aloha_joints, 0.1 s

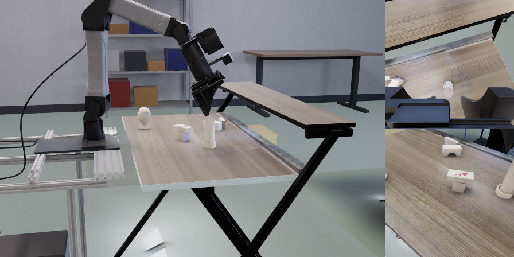R joints -17 92 70 -40 0 0, 339 -104 117, 46 -14 -88, -29 -96 0, 65. Camera 21 -1400 382, 20 95 -24, 98 -21 0
[-0.300, 1.600, 1.217, -0.692, -0.002, 0.000, 0.87]

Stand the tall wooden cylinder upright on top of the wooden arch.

[-0.300, 1.630, 1.173, -0.623, -0.004, -0.001, 0.87]
